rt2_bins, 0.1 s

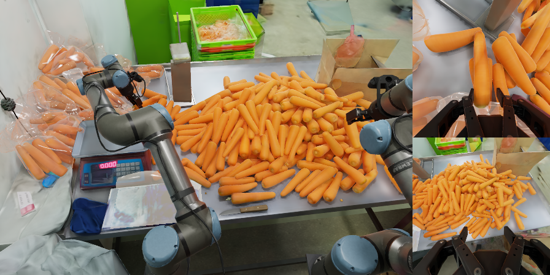R 375 -360 419, 49 0 -87, 2 -100 0, 88. L 816 573 76, 6 -30 -95, -66 -73 18, 57. Camera -358 134 1091, 69 4 -73, 5 -100 0

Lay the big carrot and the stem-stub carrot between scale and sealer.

0 128 128 128 128 128 128 0 128 129 134 128 128 128 91
